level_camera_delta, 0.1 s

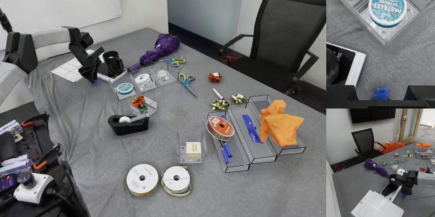R -397 595 907, 43 89 -13, -30 0 -95, 22. Camera 624, -4 67 74, 100 6 0

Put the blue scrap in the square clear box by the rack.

R527401509519500490490
